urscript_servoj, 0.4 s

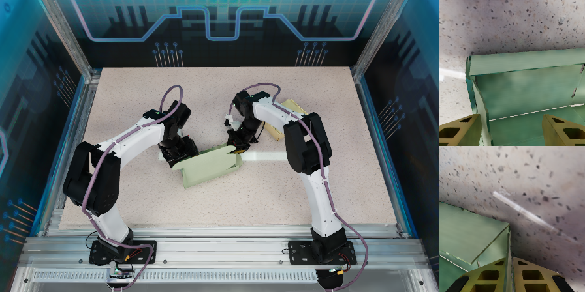R joints 27 134 104 -65 -28 4, 345 -37 16, -28 40 -87, 32 -82 -48, 1. L joints -27 99 70 -52 12 -49, 287 120 72, 3 -25 -97, 36 -90 24, 47. Camera -167 7 946, 50 0 -86, 0 -100 0
servoj([0.4722, 2.3354, 1.8208, -1.1268, -0.4925, 0.0653]) # right
rq_move(252) # right
servoj([-0.4631, 1.7331, 1.2198, -0.9086, 0.2142, -0.8552]) # left
rq_move(125) # left

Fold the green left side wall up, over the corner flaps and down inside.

rq_move(255) # right
servoj([-0.4972, 1.7904, 1.2295, -0.8329, 0.1865, -0.9022]) # left
rq_move(122) # left
